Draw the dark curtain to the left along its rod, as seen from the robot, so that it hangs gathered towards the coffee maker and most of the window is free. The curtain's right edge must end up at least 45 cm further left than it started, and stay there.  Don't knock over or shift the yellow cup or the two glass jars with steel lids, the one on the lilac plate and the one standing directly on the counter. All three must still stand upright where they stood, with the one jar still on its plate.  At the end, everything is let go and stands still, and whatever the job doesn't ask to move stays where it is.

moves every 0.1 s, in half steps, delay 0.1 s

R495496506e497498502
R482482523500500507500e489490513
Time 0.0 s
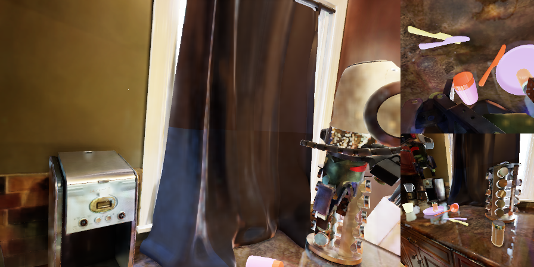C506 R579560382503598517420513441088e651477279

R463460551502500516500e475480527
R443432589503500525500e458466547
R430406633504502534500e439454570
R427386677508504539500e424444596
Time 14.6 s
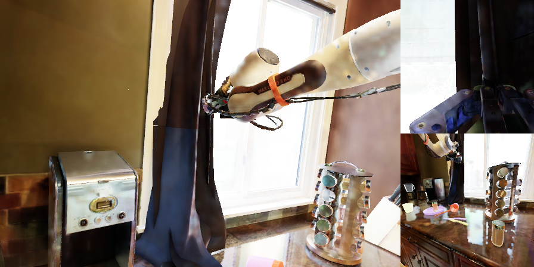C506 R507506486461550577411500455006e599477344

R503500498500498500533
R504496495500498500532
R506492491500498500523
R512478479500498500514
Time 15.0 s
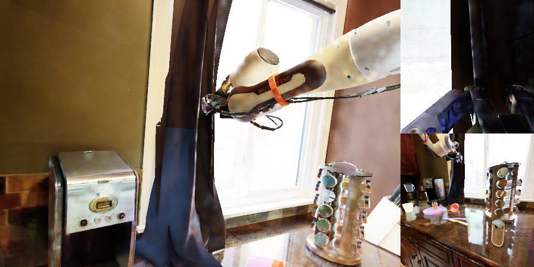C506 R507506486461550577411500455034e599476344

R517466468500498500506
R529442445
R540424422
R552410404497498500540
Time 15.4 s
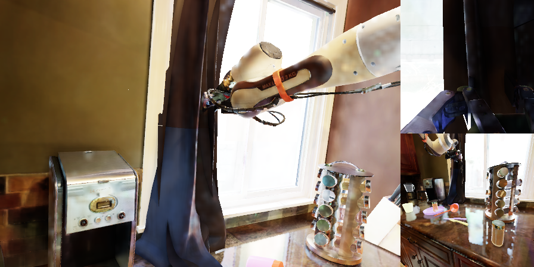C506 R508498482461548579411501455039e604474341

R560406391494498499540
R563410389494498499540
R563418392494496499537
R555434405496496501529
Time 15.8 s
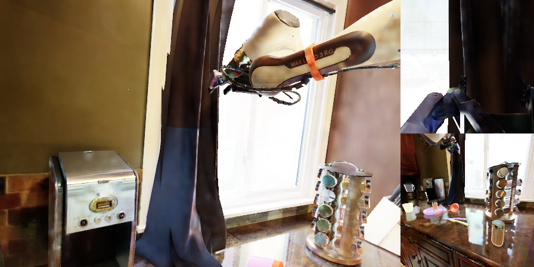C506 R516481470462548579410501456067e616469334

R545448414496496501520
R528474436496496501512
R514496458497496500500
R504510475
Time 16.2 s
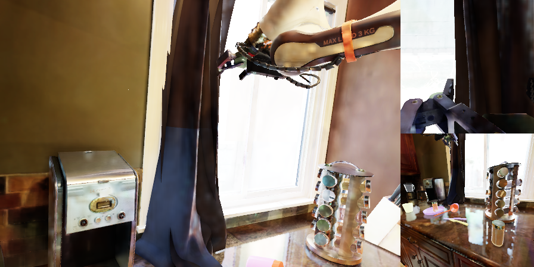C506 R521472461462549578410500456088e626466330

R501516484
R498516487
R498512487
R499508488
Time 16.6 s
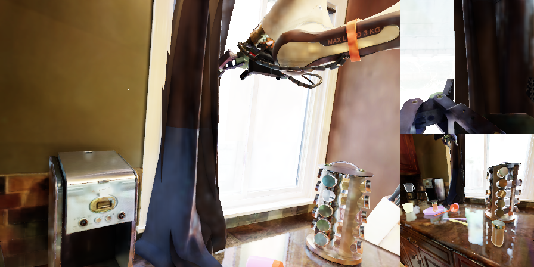C506 R521474460462550578410500456088e628466330

R501502492
R504498495
R503498498
hold
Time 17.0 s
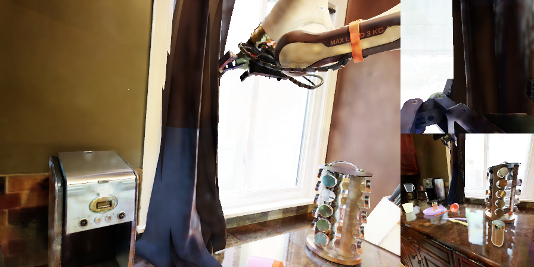C506 R521474459461550577411500455088e629466329

hold
R497500502
R497498502
R497498502
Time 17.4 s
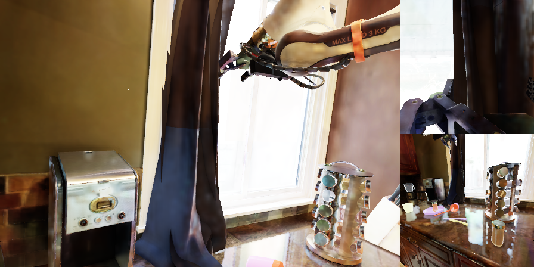C506 R522474458461550577411500455088e629466329

R497498502
R498498504
R498500504
R498500504
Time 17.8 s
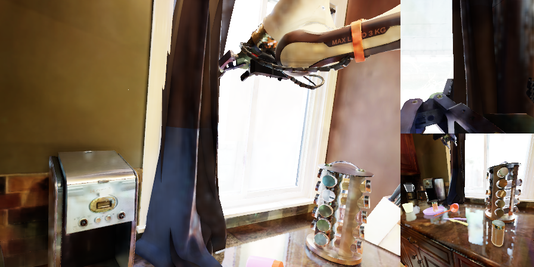C506 R521474458461550577411500455088e629466329

R498500504
hold
hold
hold
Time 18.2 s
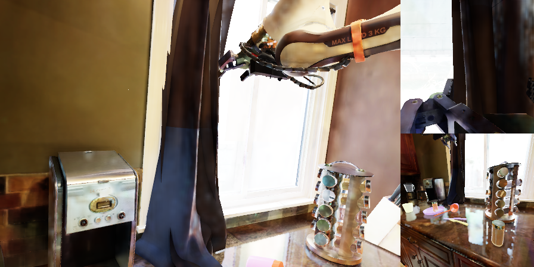C506 R521474458461550577411500455088e629466329

hold
hold
R502498503
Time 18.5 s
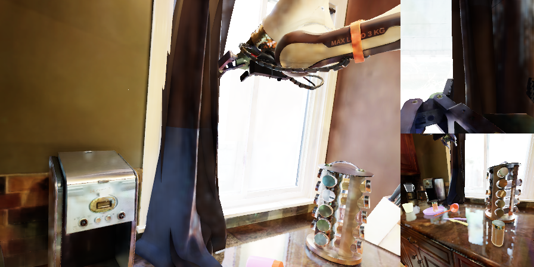C506 R521474458461550577411500455088e629466329

R502498503
R502498503
done
